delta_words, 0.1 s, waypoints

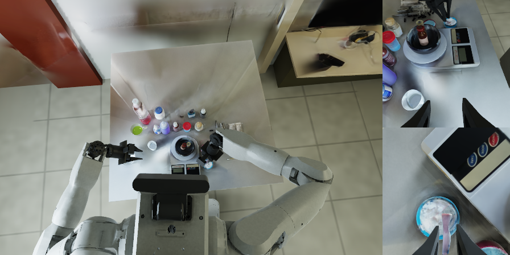R 91 1388 271, -20 92 -34, -76 7 65, 19. L -234 1238 263, 79 62 1, 0 1 -100, 34. Camera 1426, 0 95 31, 100 0 0

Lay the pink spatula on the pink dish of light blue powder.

R right 1 down 11 near 5 tipright 1 open 2 L right 1 down 1 near 1 ccw 1 close 1
